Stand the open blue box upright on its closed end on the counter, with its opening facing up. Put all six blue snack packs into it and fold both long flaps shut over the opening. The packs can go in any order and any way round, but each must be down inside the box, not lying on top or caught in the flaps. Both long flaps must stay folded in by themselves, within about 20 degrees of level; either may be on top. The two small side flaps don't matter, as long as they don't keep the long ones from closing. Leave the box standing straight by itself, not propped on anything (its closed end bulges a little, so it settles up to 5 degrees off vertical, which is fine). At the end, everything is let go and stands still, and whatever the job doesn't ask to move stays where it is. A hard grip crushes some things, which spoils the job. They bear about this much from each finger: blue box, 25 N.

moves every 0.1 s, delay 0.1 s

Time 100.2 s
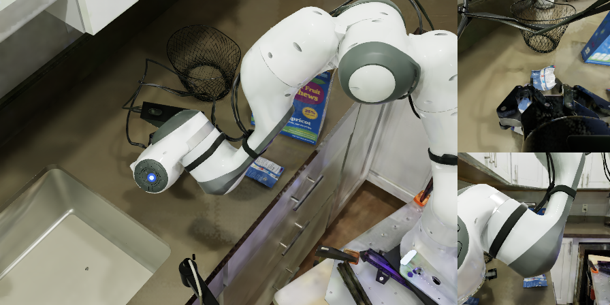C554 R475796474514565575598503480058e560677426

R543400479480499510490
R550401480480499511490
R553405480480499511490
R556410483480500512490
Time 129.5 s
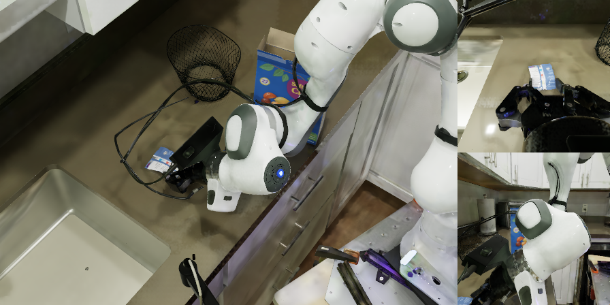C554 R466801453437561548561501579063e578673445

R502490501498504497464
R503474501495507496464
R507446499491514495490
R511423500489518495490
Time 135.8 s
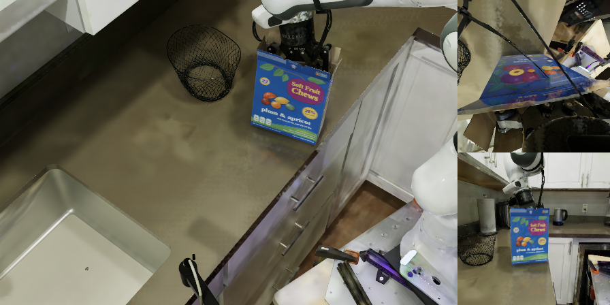C554 R542764480516593468590472466071e600655416

R499506500503501501500
R499506500503501501500
R499505499
R500502498
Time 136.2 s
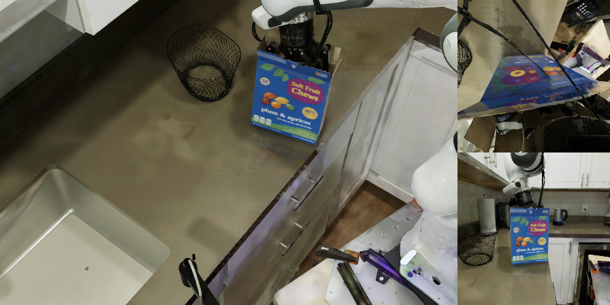C554 R542765481516594469590473465073e600655416

R500500498
R501498498
R501497499
R500498499
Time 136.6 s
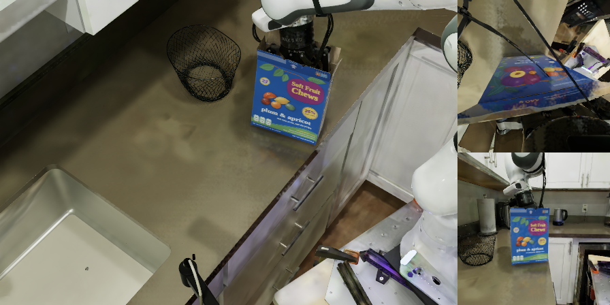C554 R542766481515594470590474464073e600655415

hold
hold
hold
hold
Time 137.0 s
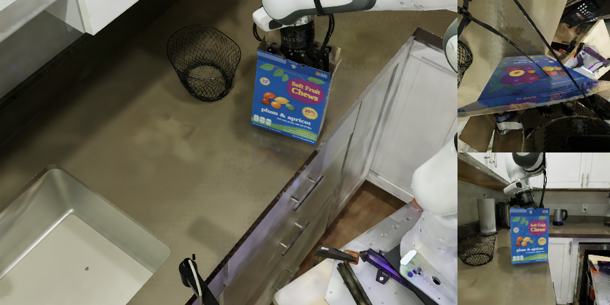C554 R542765480515594470590474464073e601654414

R499489501
R500477502
R501454504
R502433504
R503420505
R504416506499501499500
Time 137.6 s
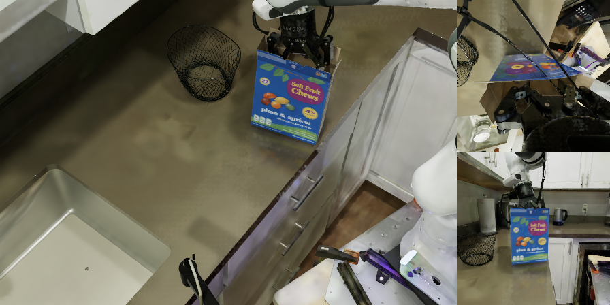C554 R541755481515595472590475464073e602654411

R504430506501508499500
R504446506503514499500
R502468505506522499500
R502484504508528499500
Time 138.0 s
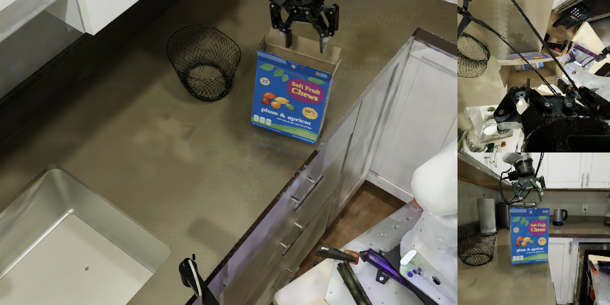C554 R541735483512596475587478456073e605653406

R501493503509532499505
R500499504512535499505
R501502503513536499505
R501503502514536500500
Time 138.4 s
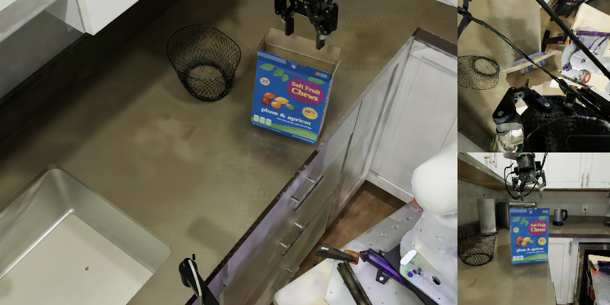C554 R539732484506598482569483429078e607653401

R502502502515536500500
R502502502515536500500
R503502502515536499500
R503502502515536499500
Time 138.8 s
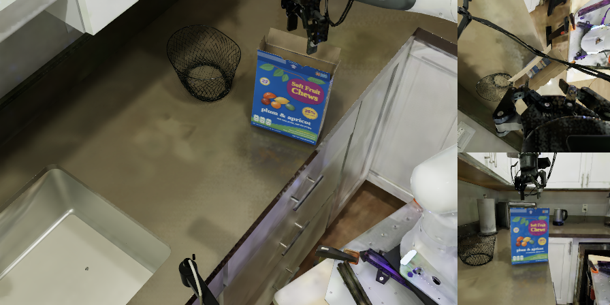C554 R538733484501600495539494408079e609654392

R503502503515535499506
R504501505516535499506
R505501506516535498506
R506500507517536497500
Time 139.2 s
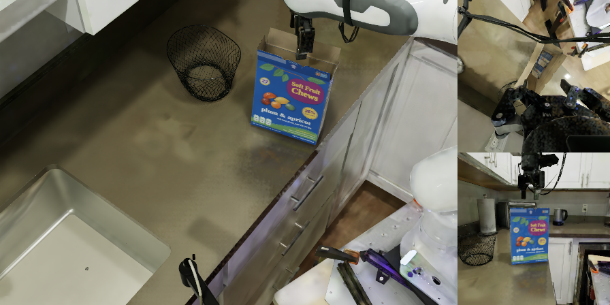C554 R536733483501600507503507400085e609655384

R507500508515532496500
R507499509514528496500
R508499509511521496500
R508498510509516497500
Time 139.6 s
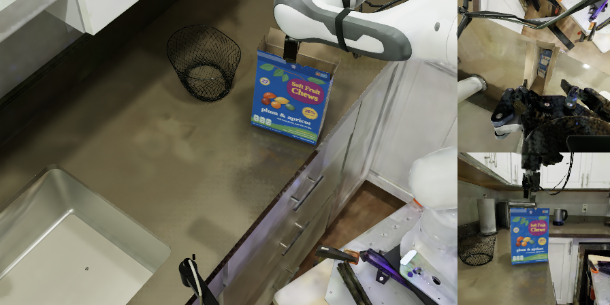C554 R535734483506598519472519406086e607657378

R508498510506509497500
R508497510505505497500
R508497509504502496500
R507497509503501496500
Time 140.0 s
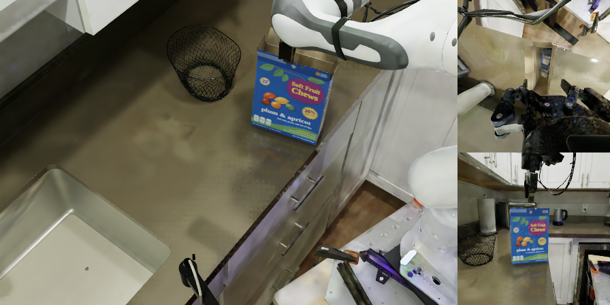C554 R535734484507597522462523410086e606658376

R506498508503500496500
R506498508503500497500
R505498507502500497500
R503498504
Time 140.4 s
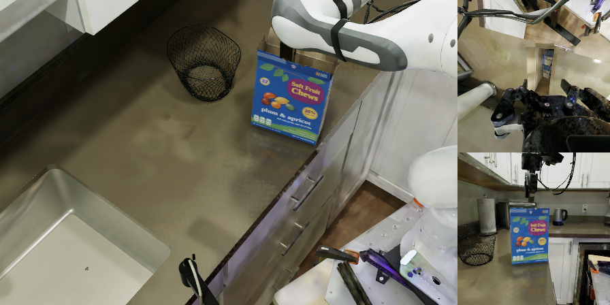C554 R536734485510597524462525411086e606658375

R501498502
R499498501
R498498500
R498498500
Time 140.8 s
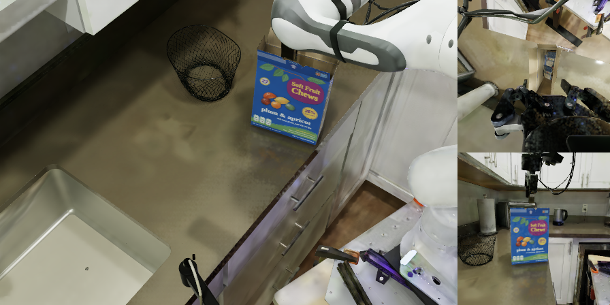C554 R537734486511596525463527411086e605658375

hold
hold
hold
hold
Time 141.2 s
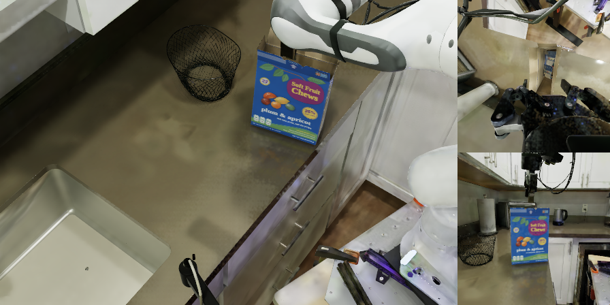C554 R537733486511596525463527411086e605658375

hold
R500507499
R500512499
R501522500
R501531501
R503534506
R504534509
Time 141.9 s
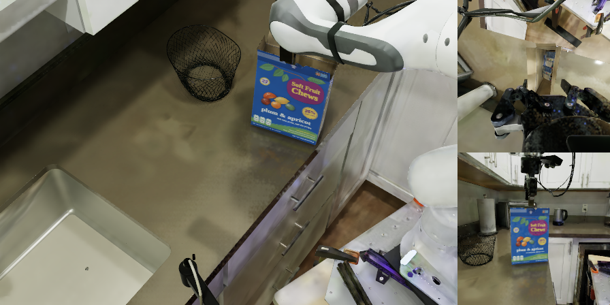C554 R537738485512597523463526411086e605658377

R505530511
R505527512
R503522509
R501518505
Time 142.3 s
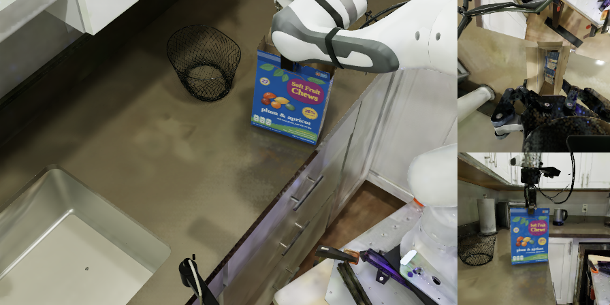C554 R538745488512597523463526411086e604657380

R498511499502500501487
R497506494503500501487
R496502490503499500475
R496501488504499500485
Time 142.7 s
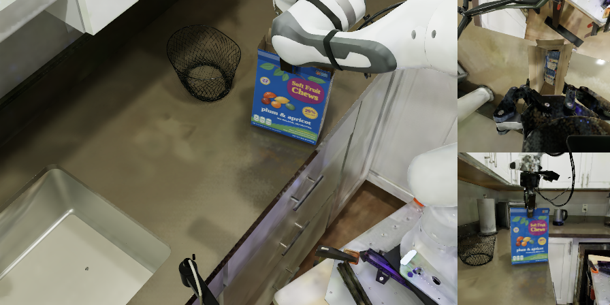C554 R538748488512597523462526411074e603657381

R497500486504499500472
R498500485503500500480
R499505487499500502486
R501510489496500503500
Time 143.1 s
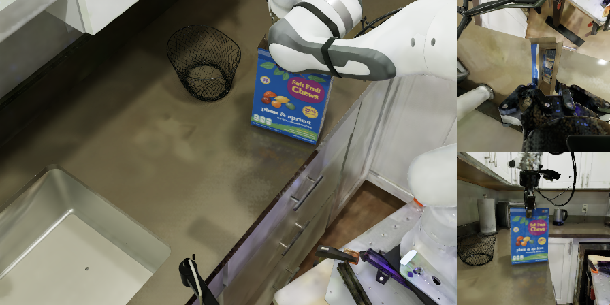C554 R536748486512596525463528411046e603657379

R502515490491500505500
R501520490488500506500
R500517491489499506500
R499514491491498504500
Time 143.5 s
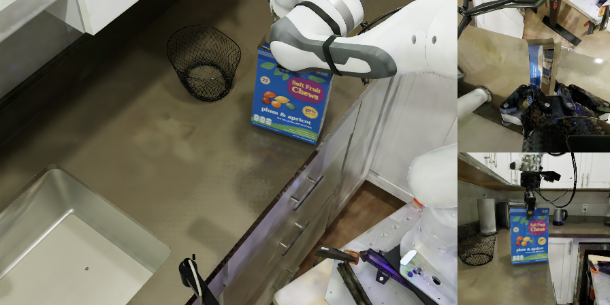C554 R536750485510597521461523411043e604657380

R498502492492497504510
R498493492492497504510
R498493492486497507530
R497494495480497509522
